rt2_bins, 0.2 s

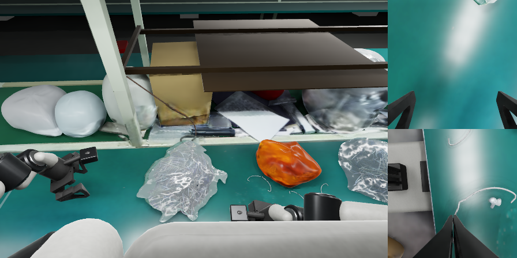R 242 -103 63, 2 38 -92, 100 -6 0, 1. L 369 401 118, 13 -28 -95, -91 -42 0, 89. Base. Camera 63 59 672, 70 -1 -71, -1 -100 0

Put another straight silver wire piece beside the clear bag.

0 102 166 121 131 135 161 255 128 128 128 128 128 128 3 128 128 128
